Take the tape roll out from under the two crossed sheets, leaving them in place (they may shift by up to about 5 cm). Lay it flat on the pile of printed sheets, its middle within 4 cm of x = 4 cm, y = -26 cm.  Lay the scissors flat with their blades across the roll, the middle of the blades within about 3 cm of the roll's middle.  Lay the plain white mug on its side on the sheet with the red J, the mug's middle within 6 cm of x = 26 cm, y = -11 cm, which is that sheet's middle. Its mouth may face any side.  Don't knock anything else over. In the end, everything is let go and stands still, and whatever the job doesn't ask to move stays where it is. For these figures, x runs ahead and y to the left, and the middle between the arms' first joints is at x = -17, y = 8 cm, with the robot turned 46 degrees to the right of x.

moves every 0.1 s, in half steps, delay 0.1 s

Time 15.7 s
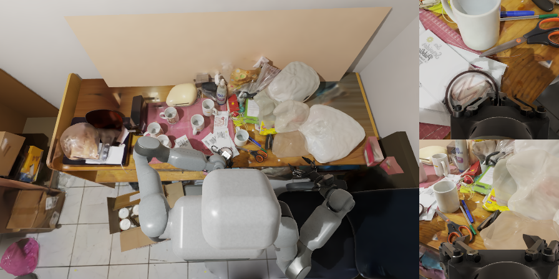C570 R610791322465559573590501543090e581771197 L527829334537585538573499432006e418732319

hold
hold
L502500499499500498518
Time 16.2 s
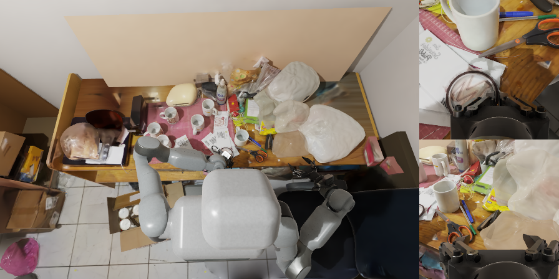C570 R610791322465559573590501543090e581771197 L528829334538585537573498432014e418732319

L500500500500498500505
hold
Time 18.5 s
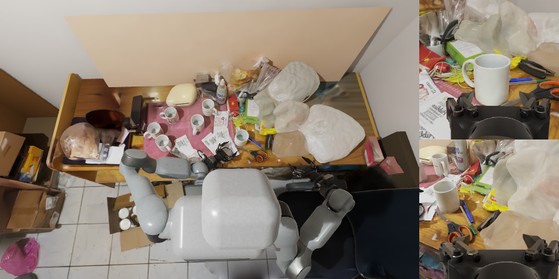C570 R610791322465559573590501543090e581771197 L531815350572532562566498425084e401740305

L512504518507502496500
L509506513505502497500
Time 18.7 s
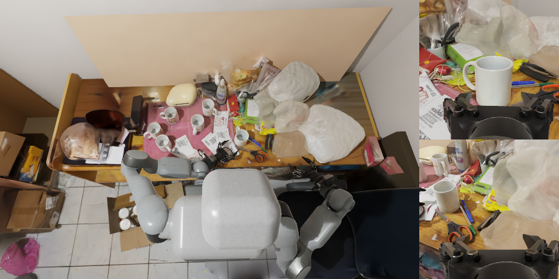C570 R610791322465559573590501543090e581771197 L532816352573529562565498424088e402742305

L508506512503500498500
L508504509503500498500
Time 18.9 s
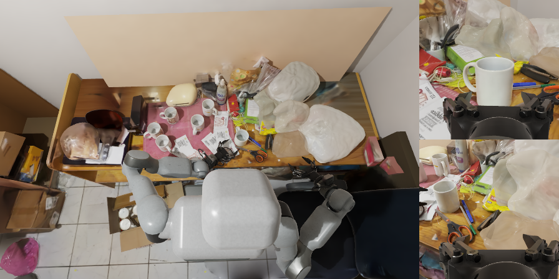C570 R610791322465559573590501543090e581771197 L533816354573527563565498424088e404743305

L508502509505502497500
L507502510
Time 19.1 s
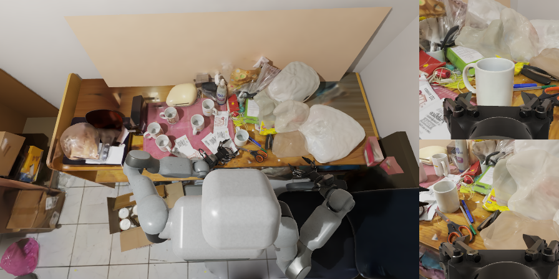C570 R610791322465559573590501543090e581771197 L534816355574525563565499424088e404744305

L504504507
L504500502
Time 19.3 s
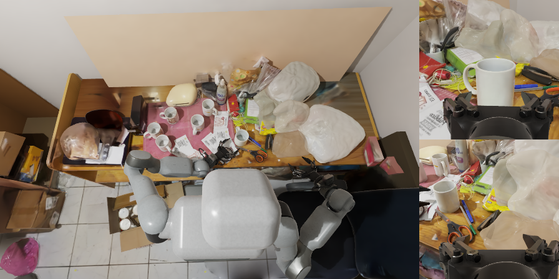C570 R610791322465559573590501543090e581771197 L534817355574525563565499424088e405744305

hold
hold
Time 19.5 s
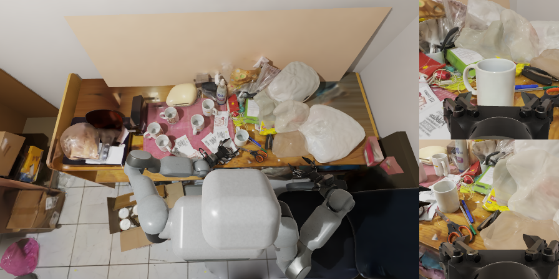C570 R610791322465559573590501543090e581771197 L534817356574524563565499424088e405744305

hold
L512502507
L520506516
L527510527
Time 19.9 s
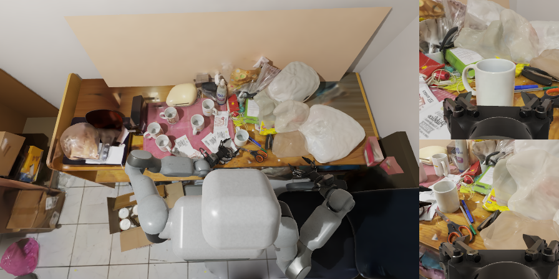C570 R610791322465559573590501543090e581771197 L536817356574524562565499424088e406745306

L528512532
L526510529
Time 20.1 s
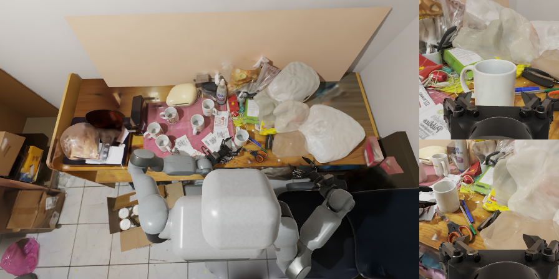C570 R610791322465559573590501543090e581771197 L539818359574524562564499424088e409746307

L513508516e512516497
L510508512e510516493
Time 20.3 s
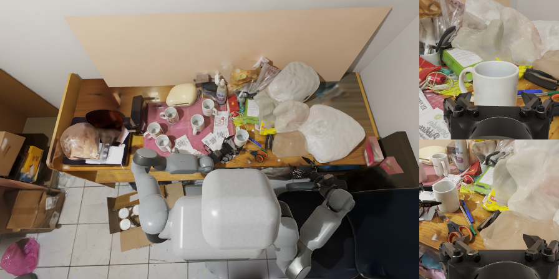C570 R610791322465559573590501543090e581771197 L541818362574524562564499424088e412747308

L510508512
L514504515
